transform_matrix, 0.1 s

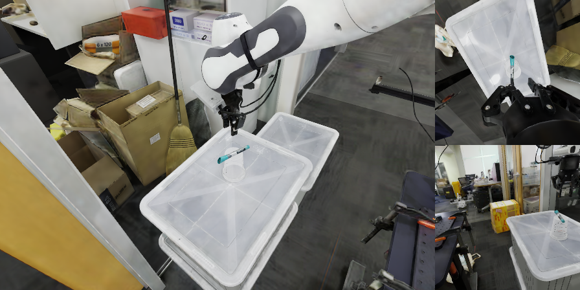R 718 -84 234, 0 2 -100, 91 -41 -1, 46. Camera 389 405 729, 45 -56 -70, -81 -58 -5
matrix: 0.410 0.912 -0.002 0.718 0.912 -0.410 0.016 -0.084 0.014 -0.008 -1.000 0.234; gripper: 0.046

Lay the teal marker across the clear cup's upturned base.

matrix: 0.408 0.913 -0.008 0.713 0.913 -0.408 0.000 -0.084 -0.003 -0.007 -1.000 0.231; gripper: 0.045
